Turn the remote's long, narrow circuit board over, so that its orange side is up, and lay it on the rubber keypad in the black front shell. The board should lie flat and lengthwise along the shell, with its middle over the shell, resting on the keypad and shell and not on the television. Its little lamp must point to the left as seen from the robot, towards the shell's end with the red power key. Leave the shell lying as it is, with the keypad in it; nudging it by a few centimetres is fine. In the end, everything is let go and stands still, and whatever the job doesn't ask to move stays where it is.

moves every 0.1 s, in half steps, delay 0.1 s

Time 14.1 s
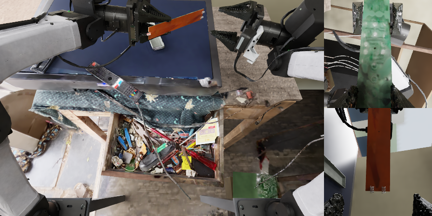C563 R534574354405494531510401513060 L503567341599505491506401514030

L501510503
L501512503
L501512503
L501512503
L501512503
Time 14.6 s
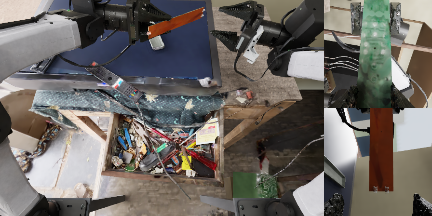C563 R534574354405494531510401513060 L503566341599505491506401512030

L501510503
L501510503
L501508503
L501508503
L501508503
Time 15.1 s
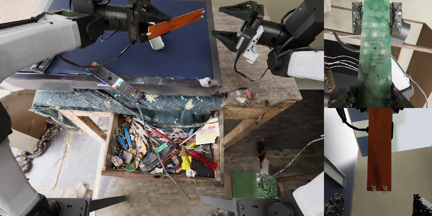C563 R534574354405495531510401514060 L503567341599505491507401513030

L500506504
L501506503
L501506503
L501506503
L501504503
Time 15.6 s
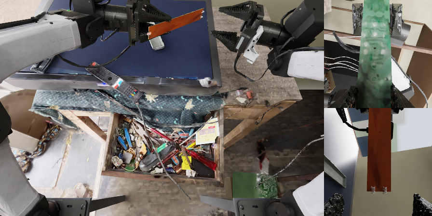C563 R534574354405495531510402514060 L503567341599506491507401513030

L500504500
R475496496502496501500 L500506500
R451494490501492503500 L500506500
R433492489503488504500 L500504500
R438492494501488503500 L500504500
R453492502503492504500 L500504500
R476490507 L500504500
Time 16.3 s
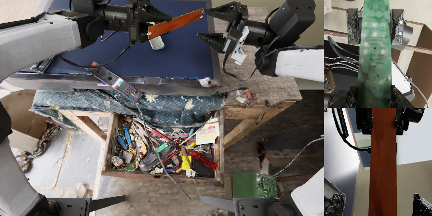C563 R523574351402494521509401514060 L503567341599506491507401513030

R481494510500498504500 L500504500
R482494513500498504500 L500504500
R480492512502498505500 L500504500
R481492510503496504500 L500504500
R485492508 L500504500
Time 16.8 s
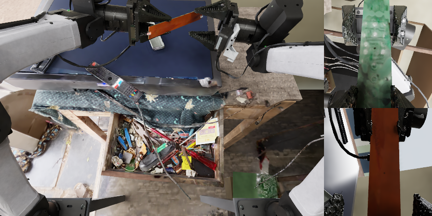C563 R518574353402493517509401515060 L503567341599506491507401513030

R486490509503496504500 L500504500
R486494506 L500504500
R486496506501496503500 L500504500
R492496502 L500504500
R497494501 L500504500
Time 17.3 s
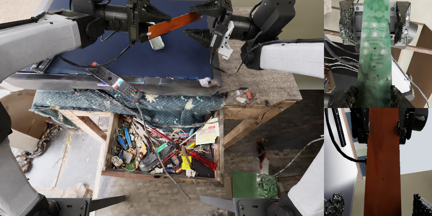C563 R514573354401493515509401514060 L503567341599506491507401513030

R502496501
hold
hold
hold
R504498497501500503494
R506496494501500503494
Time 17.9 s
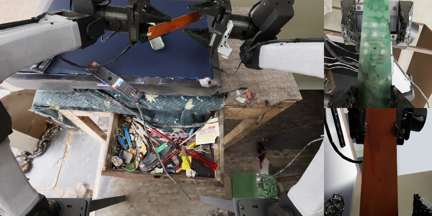C563 R514573354401492514510401514059 L503568341599506491507401514030

R506498494502500501488
R506502494500500500488
R505506496498500499488
R506506497498500499488
R505506498498500499488
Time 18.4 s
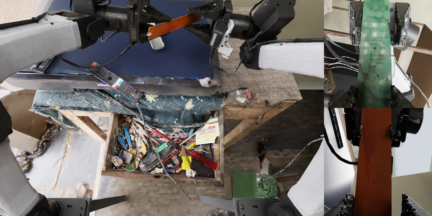C563 R514572354401491514511401513040 L503568341599506491507401514030

R505504498498500499488
R504502497498500499488
R502502496498500499488
R502502496498500499494
R502502496498500499494
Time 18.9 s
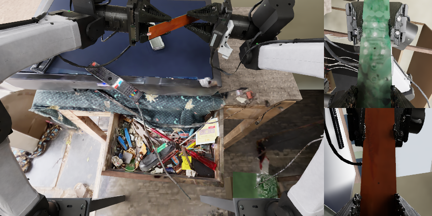C563 R514573354401491513510401513030 L503567341599505491507401513030

R500502496498500499494
R500502496498500499504
R500500496 L500500500498500499530
R502496496 L500498500498500499530
R501492498 L500496500500500500519
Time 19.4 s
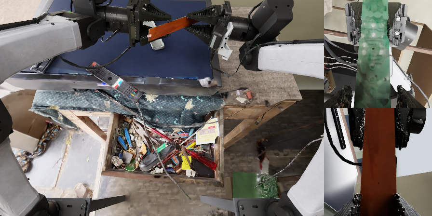C563 R514574353401492513510402515030 L503568341599506491507401514050

R500488500 L500496500
R500486500 L500496500
R500486500 L500494500
R500488500 L477494501
R501492503 L452494504499498502500
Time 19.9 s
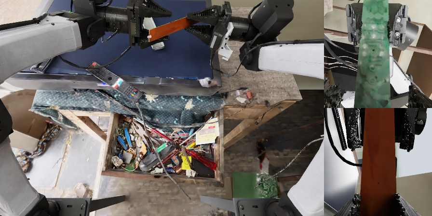C563 R514574353401492513510402515030 L503568341599506491507401515059

R501496503 L435496503495488513500
L420494500492478523500
R501500503493504501500 L417484494492470532500
R502502501487508500500 L421468487496466537500
R501506498472514497500 L424466484499466540500
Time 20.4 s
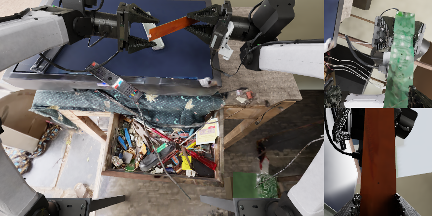C563 R514573353401492513510402515030 L495574343599515498515405526059

R504512497462520495500 L425474487500466543500
R504520500454522493500 L426486490499466545500
R503530504449524493500 L426490490498466546500
R500540504446524491500 L427490488499466547500
R497546501444524490500 L427486488501468548500
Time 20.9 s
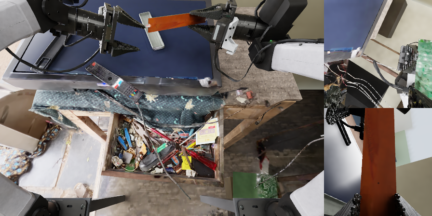C563 R516572351403498524510406533030 L484576340589544515535415540059

R496546498442524489500 L430484487503468549500
R498544495444524490500 L432484486503468549500
R498544495441522491500 L435488486502470551500
R499546493440522493500 L439490483502470551500
R499544493440522493500 L447490481502470551505
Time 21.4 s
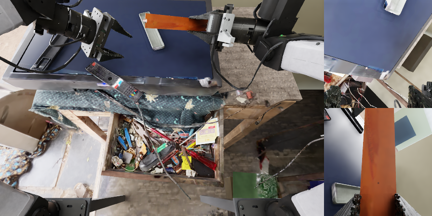C563 R516575350407511535511417555030 L475581339570567525549430551059

R499538493440524493500 L448490479502470551505
R499528493444522495500 L447488481504468552500
R498518492446522496500 L445486484504468552500
R498510495448522495500 L447486485506468553500
R497510494448522495500 L449488486506468553500
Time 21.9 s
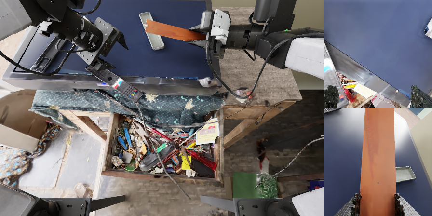C563 R518584347414531541516442579030 L469588335538588529562452562064

R497510494450522496500 L449494489505470555500
R498514492448524495500 L449502489504470556500
R497516489447524497500 L449510493503470558500
R496514491450522496500 L451518494500470559500
R495512493462516498500 L457510495500476546500
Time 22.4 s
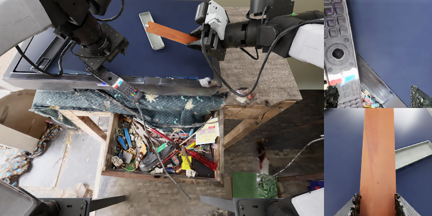C563 R518586345422548541526465590030 L466591333506594533566471569064

R496516495464516499500 L459504496502478542500
R495524497464514499500 L459498496503480540500
R492524498462514498500 L465496497504482543500
R490526501462514498500 L468502496503482545500
R488536501458514498500 L466502495502482547500
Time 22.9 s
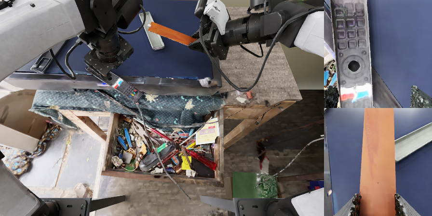C563 R519585342427557538534481592030 L465596332482593532564486575064

R489544499458516498500 L464500494502482547500
R491540500467512498500 L464490494503486536500
R490532501477508501500 L465484493504490527500
R487524507486504501500 L467478494504492518500
R485522510489502503500 L472478497504494514500
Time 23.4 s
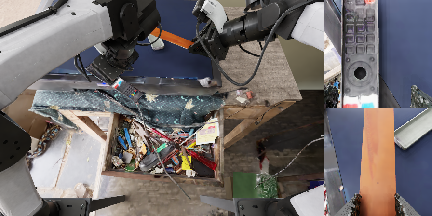C563 R520588341431564534540495591030 L464599332465589530561497579064

R484520512492500502500 L477478497502496513500
R484520512492500502500 L477480497502496513500
R488516509494500503500 L481482497501498510500
R492508502 L486490497501498507500
R495498502 L492496498
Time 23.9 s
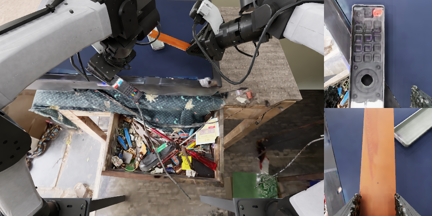C563 R519591342431565532541499591030 L461597332460586531560499580064

R495494502 L497496501
R495494502
R496494503
R497496501
R497496501
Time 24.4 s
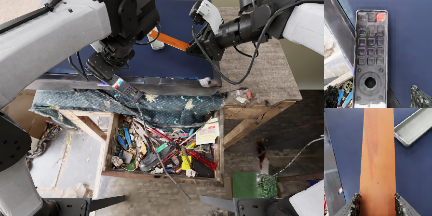C563 R518591341431565532541500591030 L460596332459586531560500580064

R499496502
R498498504
R500498504
R501498503
hold
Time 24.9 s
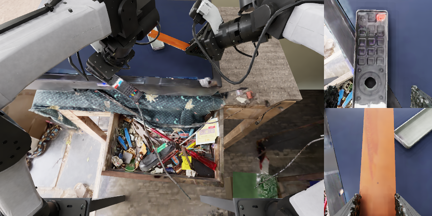C563 R518590342430564531541500591030 L460596332459586531560500580064

hold
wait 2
L481506510
L462510520497500496500
L442522532
L429530539497502494500
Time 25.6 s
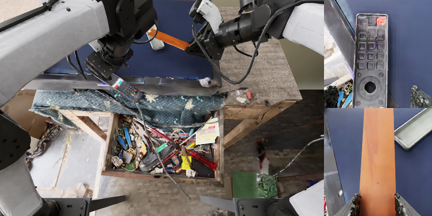C563 R518590342430564532541499591030 L458597333458586530559500581064

L440542536498506492500
L458546536501508489500
L484536525504510488500
L503520520508510489500
L510504515508510489494
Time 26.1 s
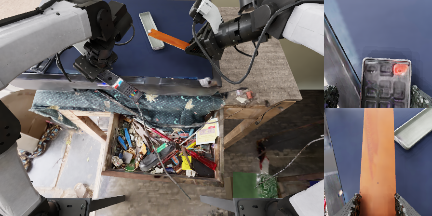C563 R518590342430564532541499591030 L445607338457587524557505582064

L510502507505508491494
L508500502502506492488
L505500498500506491488
L505500498499504493488
L504500497499504493488
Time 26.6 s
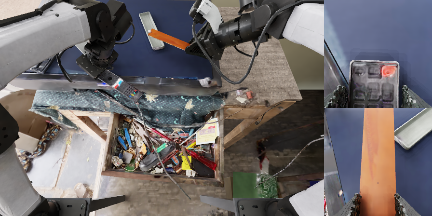C563 R518590342430564532541499591030 L446608340459587529559501581049

L501500494498504495488
L500500491498502495488
L500500491497502496488
L500500496499500497494
L501498498498500499494
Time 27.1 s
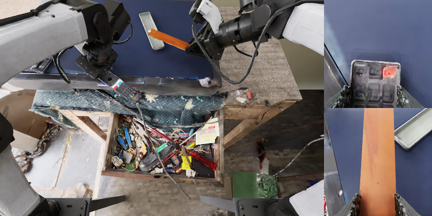C563 R518590342430564532541499591030 L446608340462587530560499580040

L501498503500500500494
L501498510500500500504
L502498517
L503498524
L503498529
L501502532
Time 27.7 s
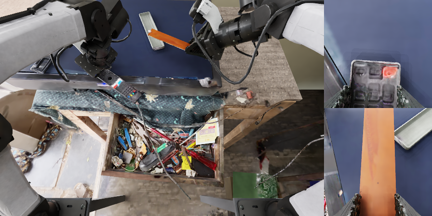C563 R518590342430564532541499591030 L447607341464588530561498580040

L498506524
L497508519499498506500
L497504514499498506518
L499504515500498504518
L499504515502498505512
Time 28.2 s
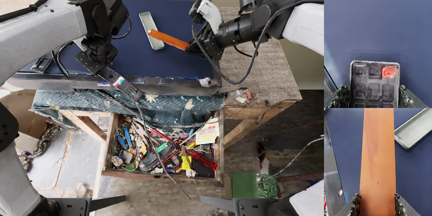C563 R518590342430564532541499591030 L447607343464589529561498580051

L498506512
L497506510499500506500
L496502507
L494476506
L493456501
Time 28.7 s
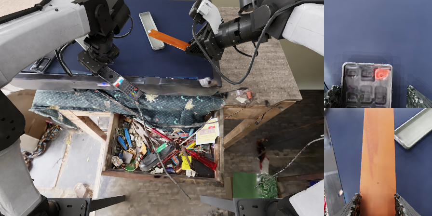C563 R518590342430564532541499591030 L448608344464589529561499580057

R480502496501502498500 L490430497503512504500
R461504493500506500500 L485416490502526505500
R433504489501510498500 L474414477502536505507
R417500490502514501500 L468398471507542504507
R426492499504518500500 L470404470509538500500
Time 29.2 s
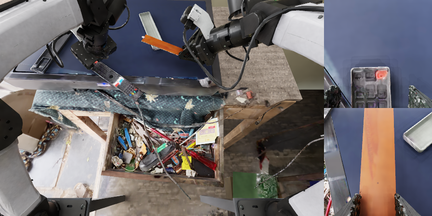C563 R511593339431566530540500592030 L446599344465588531569502573062

R432494504504522502500 L467416469510540499506
R433494510504526500500 L463434464508542498506
R436498509504524502500 L465446463506540497500
R432504509504524502500 L464442462510540494506
R433512510504524502500 L465442463514538491506
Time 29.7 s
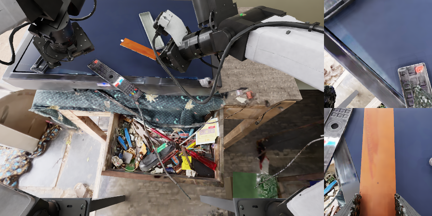C563 R497593335433566534544499590030 L436588335468588536581505559069

R436520513502524501500 L466450461511536492500
R455522517500522500500 L480458478512528491500
R462520520500520500500 L490466485514526491506
R467512523502520501500 L494476486511522492506
R464506521504518502500 L492478482511520492500
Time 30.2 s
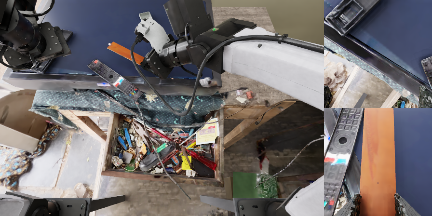C563 R486596332435566538551500586030 L426581327475588540589505545078

R462502520505514503500 L493470487514518491500
R465494522507514504500 L499470490515516492500
R470490527507514504500 L501474494515514492500
R470486527509514505500 L502478496514512491500
R470486527509512505500 L502478496514512491500
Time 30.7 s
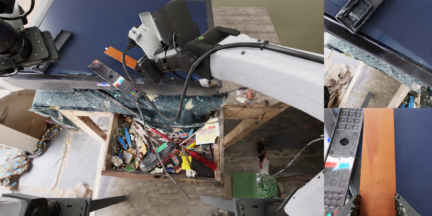C563 R482599331438568539554500584030 L422580323478589541592505539079

R469486524509512505500 L502476496515510492500
R472486523507510504500 L505476496515510492500
R476484523506510506500 L507476499516510491500
R480484525506510506500 L510480503516508491500
R484486525507510504500 L512482507515506492500
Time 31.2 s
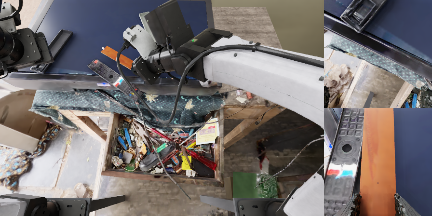C563 R479599331438567541555500583030 L420579321479589541593505536079

R484486525507508504500 L514482508515506492500
R485486524507508504500 L515480510515506492500
R483486523507508504500 L515480510515506492500
R486488517507506504500 L513482509515504492500
R492490511505504503500 L510486507512502495500
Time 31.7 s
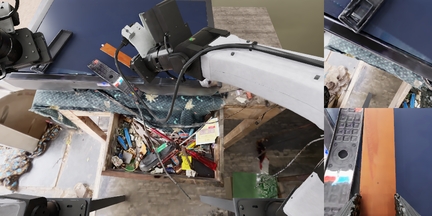C563 R478598333439566543557499582030 L420578321482588544594502535079

R496494507 L505492507506502497500
R499496506 L503498506
L503502504
hold
hold
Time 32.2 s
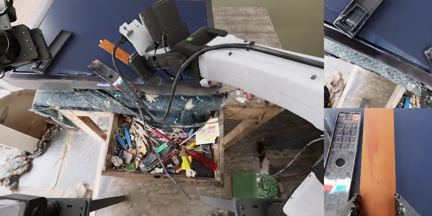C563 R477597334439565546558498581030 L421576322484586548594498534079

hold
R488502484496500498500
R474502472
R459508458494502494500
R457516450491504491500
R472520460492506489500
R491534470489508487500
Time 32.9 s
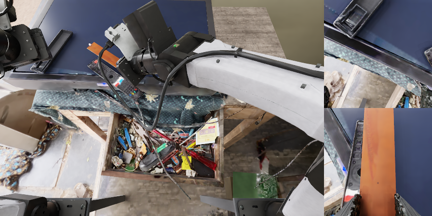C563 R469596329438564545558498582030 L421576322484586548594498534079

R503542481488508484500
R506546485488508484500
R503542481490506485500
R505536478491504488500
R509532484492502489500
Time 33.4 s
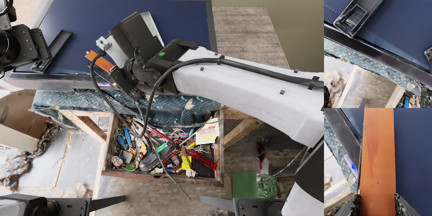C563 R466600326442568545560498580030 L421576322484586548594498534079

R513532489493502492500
R514536491493502492500
R514540491493502492500
R514540491493502492500
R514536491493502492500
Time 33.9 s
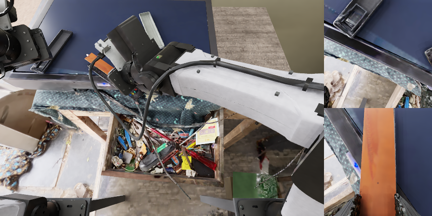C563 R465602325443569545560498580030 L421576322484586548594498534079

R515534490495502493500
R515530490495502493500
R515530490495500493500
R513530489495500493500
R512524491497500494500
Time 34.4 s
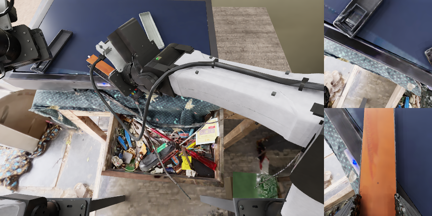C563 R466604325444570544561498579030 L421576322484586548594498534079

R507514495
R504506497
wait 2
R499502497498502499500
R497502496
R497502496
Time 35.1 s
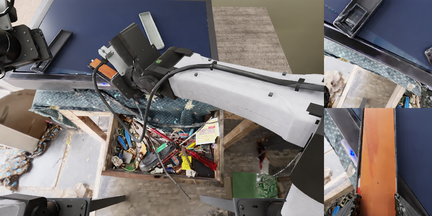C563 R467606324446572544561498579030 L421576322484586548594498534079

hold
R500502500498504499514
R500502500498504499509
R500502500500502500505
hold
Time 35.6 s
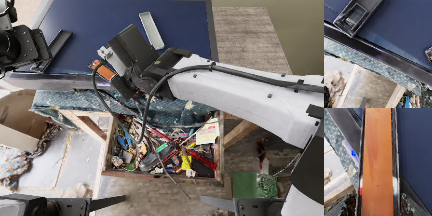C563 R467606324446572544562498578041 L421577322484586548594499534080

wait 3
R500486500
R500470500
R505440496501500503505
R507410495503500506505
R524394481508500511516
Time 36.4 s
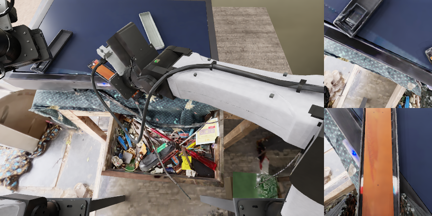C563 R467606324447572544562498578040 L421577322484586548594499534080

R539382469512500516513
R546386466512500516520
R541408470510500515514
R530438478508500511508
R526464482505500507500
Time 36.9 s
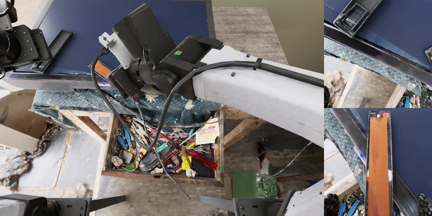C563 R472592319444568547562498578069 L421577322484586548594499534080

R521462486505500507500
R517450489508500511500
R517440489509500512500
R517438489511500513500
R514442491511500513500
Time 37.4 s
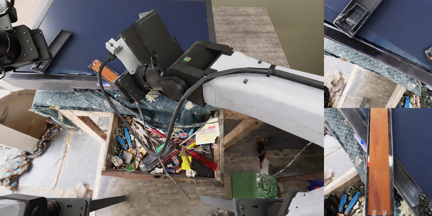C563 R475593316445569546562498578069 L421577322484586548594499534080

R509448496509500512500
R504450500509500512500
R504452502509500512500
R504452502509500512500
R504452502509500512500
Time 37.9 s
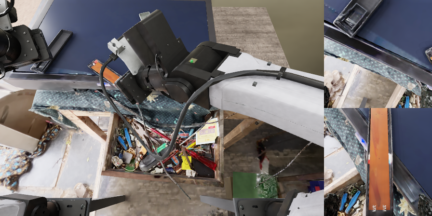C563 R477592315444569546562498578069 L421577322484586548594499534080

R504456502508500511500
R501468503505500507500
R499488502
R498504499
R500506500
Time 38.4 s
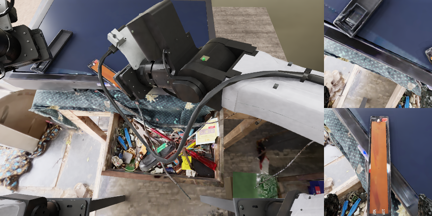C563 R477586315441564549563498578069 L421577322484586548594499534080

R500506500
R498506499
R498506499
R498506499
R498506499
R498506499
R500506500
R500506500
R500506500
R500506500
R500504500
R500504500
R500504500
R500504500
R500504500
R500504500
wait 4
